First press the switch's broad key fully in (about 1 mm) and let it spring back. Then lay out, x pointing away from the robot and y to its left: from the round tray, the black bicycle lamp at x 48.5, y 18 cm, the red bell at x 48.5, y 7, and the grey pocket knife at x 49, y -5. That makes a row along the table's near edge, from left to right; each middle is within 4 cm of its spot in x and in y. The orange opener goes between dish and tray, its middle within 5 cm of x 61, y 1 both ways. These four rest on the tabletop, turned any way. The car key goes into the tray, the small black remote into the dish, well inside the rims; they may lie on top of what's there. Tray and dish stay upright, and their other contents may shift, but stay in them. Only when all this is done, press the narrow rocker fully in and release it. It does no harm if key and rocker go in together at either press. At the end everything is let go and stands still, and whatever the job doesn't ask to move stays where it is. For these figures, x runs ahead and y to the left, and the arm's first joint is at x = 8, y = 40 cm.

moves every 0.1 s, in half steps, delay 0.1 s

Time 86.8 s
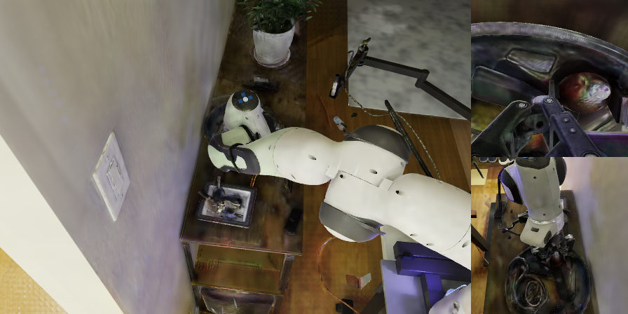C552 R498760464490593535401495486046e561652351

R504482496
R505454491
R506428487
R507400483
R516382476
R525404474
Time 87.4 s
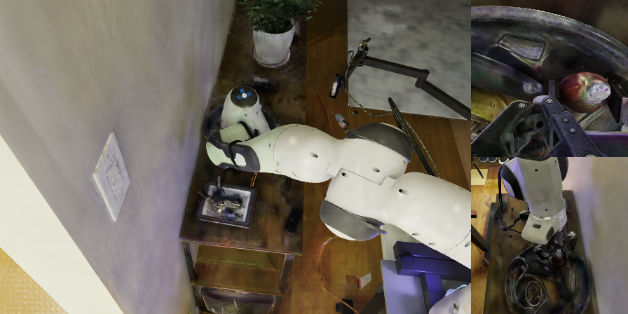C552 R496754464488593536401493485046e561649350

R531432474497502495490
R534462477497502495490
R534478482498502493490
R533484487
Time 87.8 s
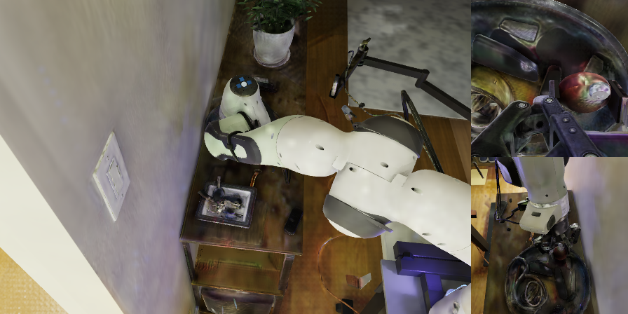C552 R495746462488593535401493485046e561642348

R529480488
R526480489
R523486489
R521496492
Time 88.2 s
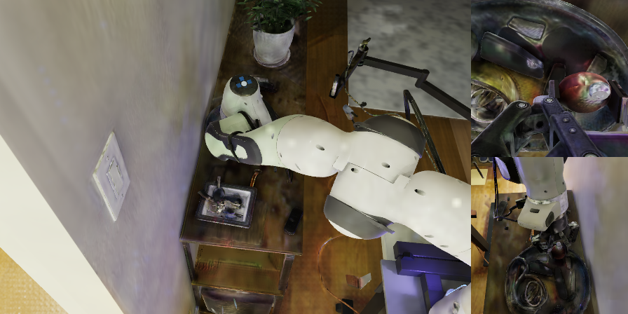C552 R497743462490593536401495485046e561641346

R515504495
R508508499
R500508503
R495506503
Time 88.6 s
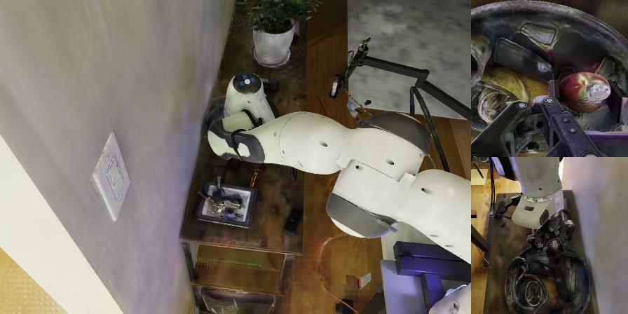C552 R500743460491593534401496486046e562638345

R493504505
R493502505
R493502505
R493502505
R493502505
R493502505
R495502506
R495502506
R495504506
R498504506
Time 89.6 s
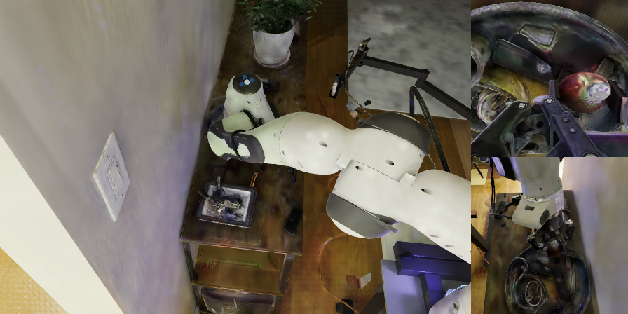C552 R499743460491593534401495486046e561638345

R498504506
R500504506
R500502506
R500500506
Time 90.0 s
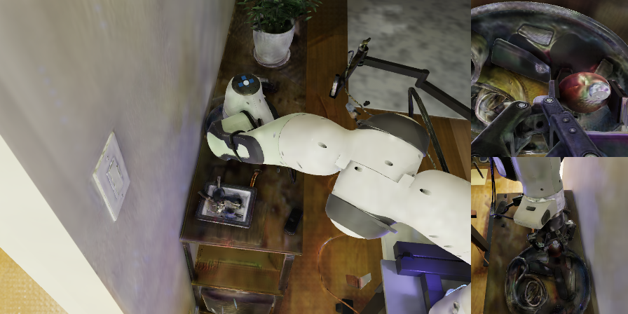C552 R499743460491593535401496485046e561639345

hold
hold
hold
hold
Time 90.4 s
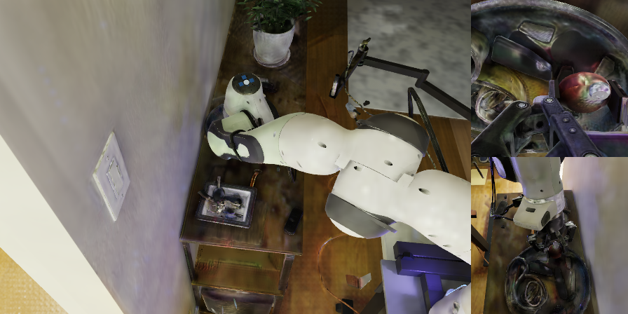C552 R499743461491593535401496486046e561639345

hold
R520500475499502501490
R540500452499504501490
R560500430499508501490
R558496426499508501490
R564488410497508503490
R571482402495508503490
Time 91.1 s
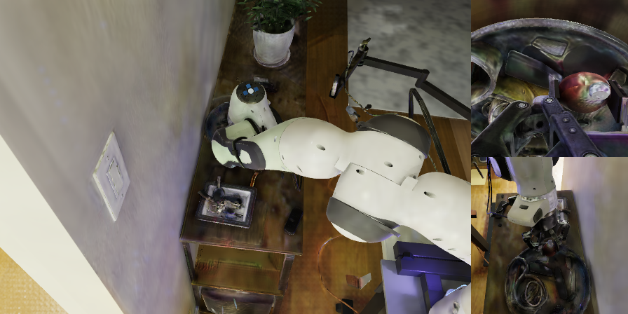C552 R504746457492593537401497488046e561636342

R582480396495510503490
R574480411495508503490
R577480408495508503490
R579482405496508502490
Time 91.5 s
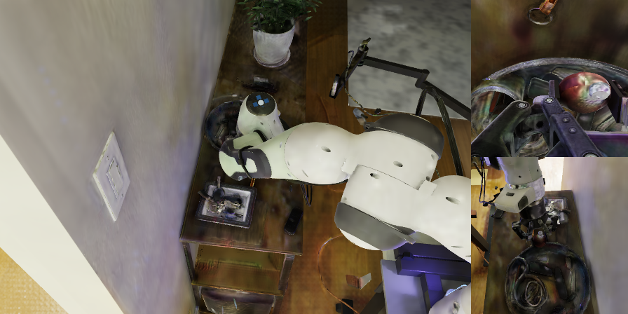C552 R510746447493593537400496491046e562629335

R586484400496508502490
R576484412496506502490
R575488409496506502490
R580490407496508504490
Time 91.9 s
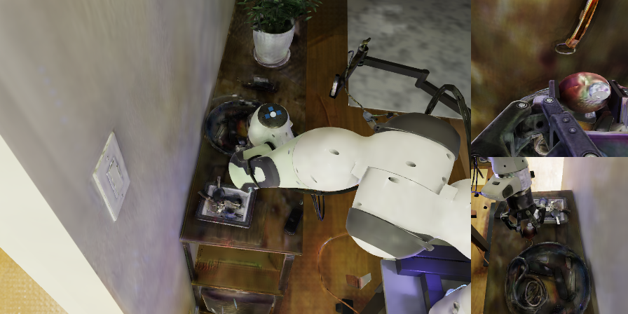C552 R518746438495593537400497495046e563623329

R585492401496508504490
R574490413496506502490
R573494409495506503490
R572498406495508503490
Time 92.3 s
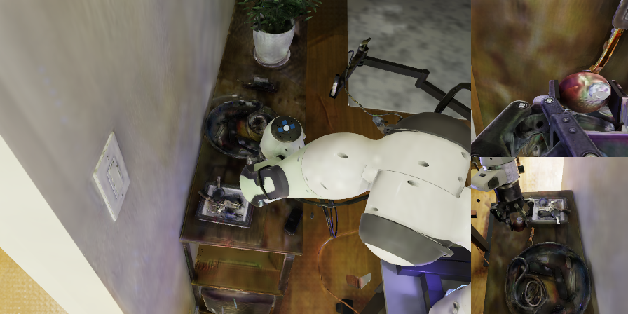C552 R527747429496593538400497498046e566618325

R579502402496508504490
R569502414496506504490
R557524427496504504490
R545546441
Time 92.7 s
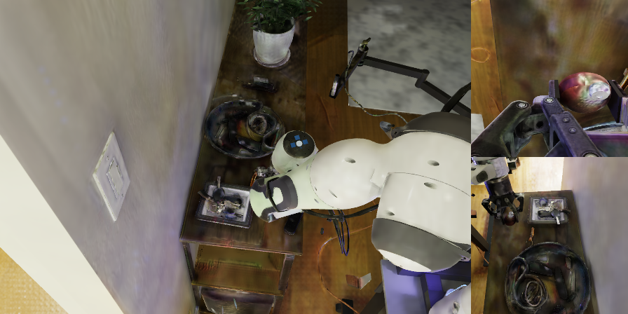C552 R534750420497593538400496503046e567615322

R537550455
R531548471
R527538484
R522530490
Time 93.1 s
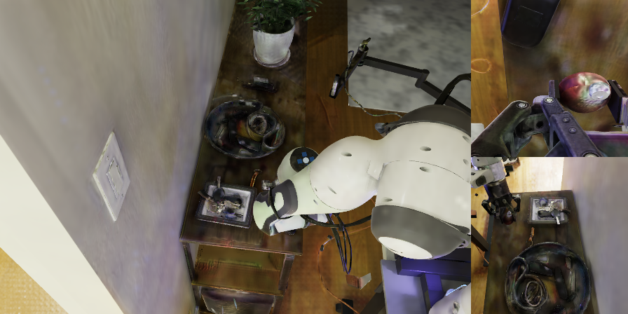C552 R537758415496593536400494504046e568616327

R517526493
R511518497
R510512498
R511506499
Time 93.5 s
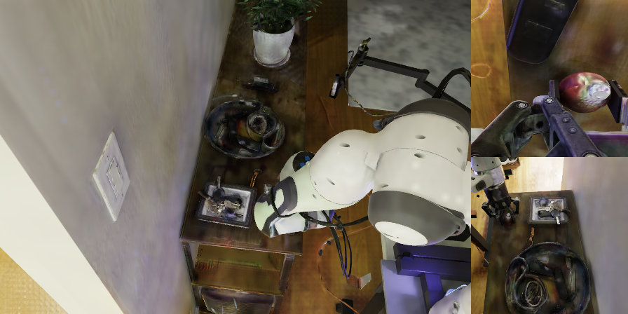C552 R538762414495593535400494504046e568617332

R511502497
R511502497503498497516
R514502496501498496516
R511502497501498496516
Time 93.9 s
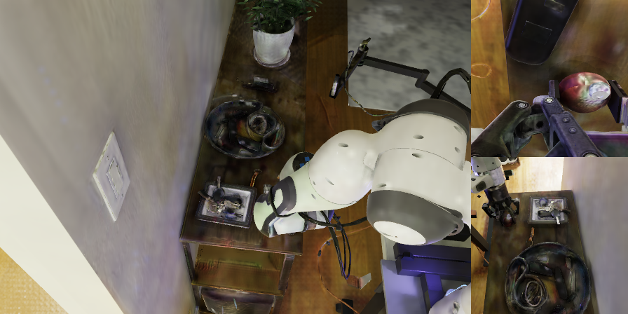C552 R538762414495593535400494504048e568617332

R508500497501498499512
R507484495
R505466494
R504438493
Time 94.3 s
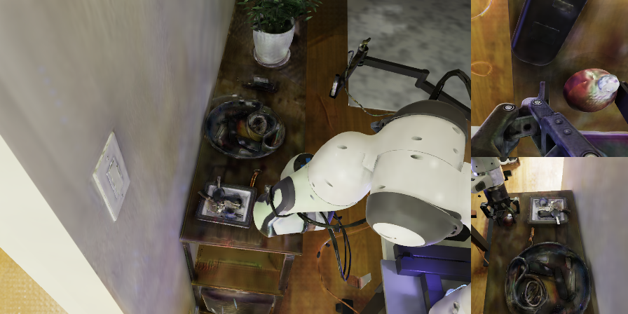C552 R539762414496593536400495503062e567617331

R505412488
R497400492499490499484
R488398495499480499484
R495428488494482500484
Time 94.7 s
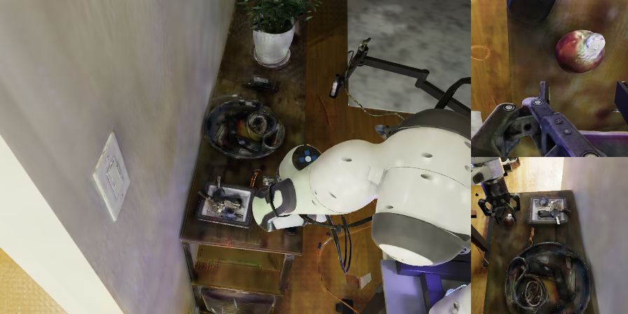C552 R537752418496591541400496499054e568615324

R507458483492488501500
R517480478490494499500
R519488479490496499500
R516492479490496499500
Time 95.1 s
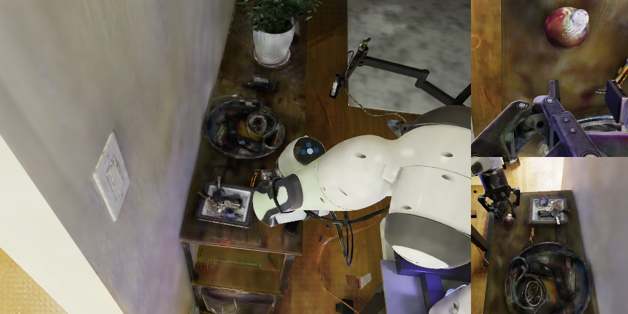C552 R535746419493590542400496494045e570611321

R516490479490498499500
R510488482492498501500
R503486487492500503500
R498488490496502504500
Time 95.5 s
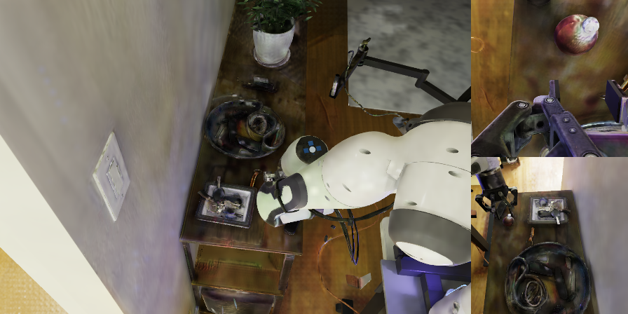C552 R537746417494592540400497492045e572609322

R497494495
hold
R497506503
R497508503
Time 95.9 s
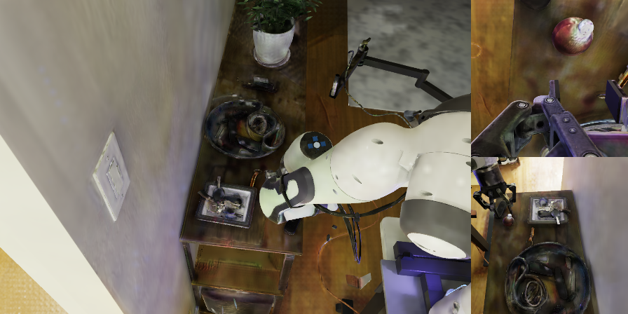C552 R537744416492592538400495492045e574606322

R496508504
R498508506
R499506507
R498504509
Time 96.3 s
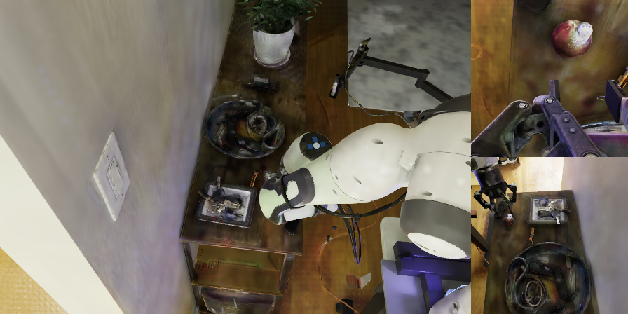C552 R537744415492593537400495493045e574607322

R498504509
R498502509
R498502509
R492502515e490510502
R478500528e486516506
R461498551502502504500e477526514
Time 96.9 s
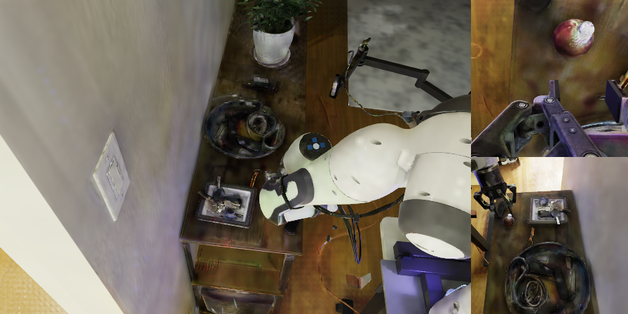C552 R537745416493592538400495493045e574607323

R441496579500504506500e469540523
R422496602499504507500e461554535
R408496624499504507500e455568545
R402496640500504506500e451582553
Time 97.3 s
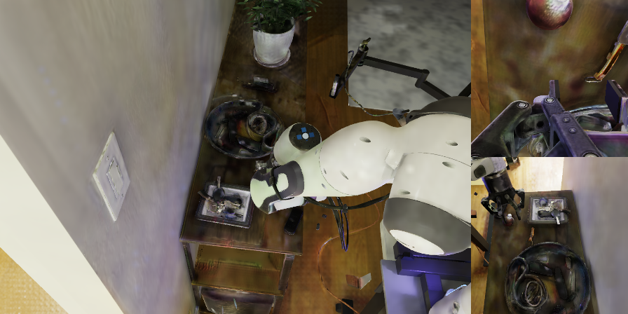C552 R529743426490592539400492494045e571612326

R400498649e450596560
R401502653e453606565
R405504649e459612570
R412510641e465618573
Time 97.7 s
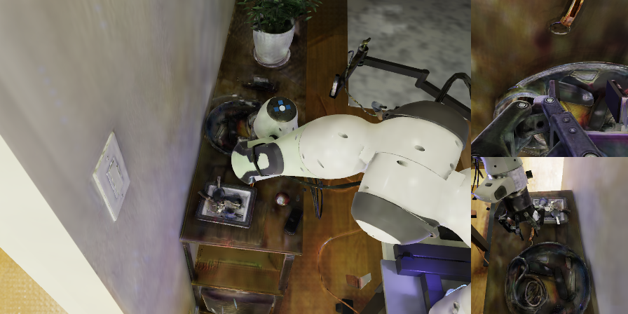C552 R516742446489591539401490496045e565622335

R420514629501496496500e475618574
R429518613501496493500e484616572
R439522596499494492500e491610567
R447522578499494492500e498600560
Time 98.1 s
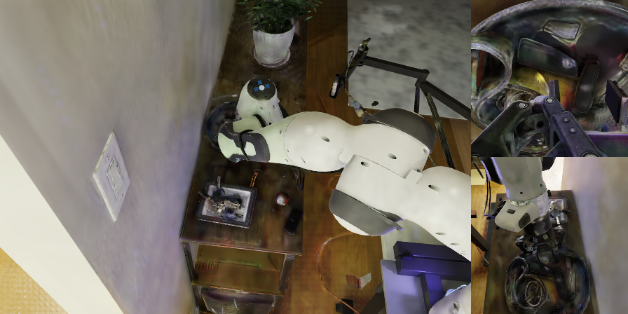C552 R506744464490591539401491495045e562637346

R456518562498494493500e503588551
R464514546498496493500e504570541
R473506530498496493500e505550528
R480498517e502532515
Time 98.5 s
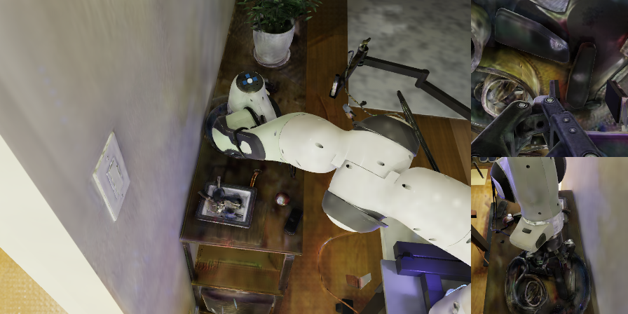C552 R502748473492592538400494494045e563648353

R485492508
R487488502
R490488499
R493488499
